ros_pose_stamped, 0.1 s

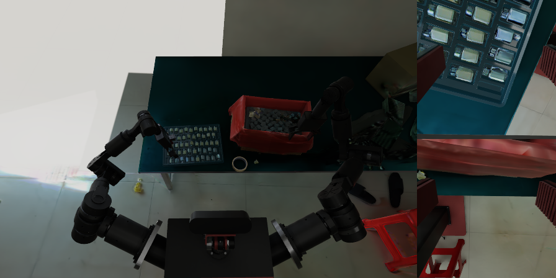R 452 -437 240, 2 0 -100, -1 -100 0, 86. L 462 214 92, 0 -26 -97, -93 -36 9, 86. Camera -127 37 1301, 48 -1 -88, -1 -100 1
right_pose: {position: {x: 0.4516, y: -0.4368, z: 0.2403}, orientation: {x: -1.000, y: 0.005, z: -0.009, w: 0.002}}
right_gripper: {position: 0.0856}
left_pose: {position: {x: 0.4618, y: 0.2137, z: 0.0924}, orientation: {x: 0.822, y: -0.555, z: 0.074, w: 0.107}}
left_gripper: {position: 0.0856}

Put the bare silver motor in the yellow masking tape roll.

right_pose: {position: {x: 0.4517, y: -0.4369, z: 0.2403}, orientation: {x: -1.000, y: 0.006, z: -0.009, w: 0.002}}
left_pose: {position: {x: 0.4787, y: 0.1803, z: 0.0829}, orientation: {x: 0.770, y: -0.622, z: 0.093, w: 0.109}}
